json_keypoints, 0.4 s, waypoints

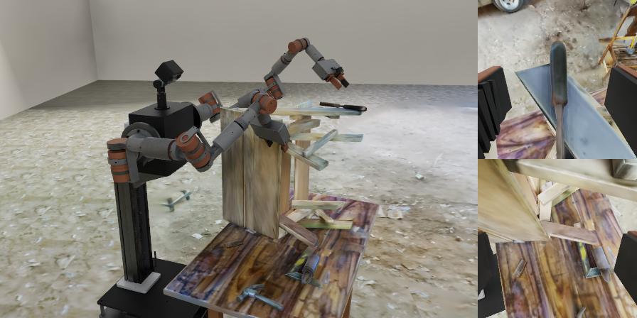R 533 -81 553, 17 59 -79, 93 -36 -7, 72. L 725 335 745, 72 -31 -62, -39 -92 0, 58. Camera 946 -1676 1093, -32 88 -34, 94 34 0
{"right": {"points": [512.4, -151.4, 648.5, 489.9, -64.6, 556.5, 575.3, -97.4, 550.4]}, "left": {"points": [638.4, 371.4, 819.9, 709.7, 298.8, 745.3, 740.4, 370.4, 745.6]}}

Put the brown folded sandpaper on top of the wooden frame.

{"right": {"points": [527.8, -225.3, 451.2, 522.4, -152.0, 345.8, 594.4, -209.2, 342.4]}, "left": {"points": [639.4, 371.4, 817.4, 710.2, 299.0, 742.3, 740.8, 370.1, 742.4]}}
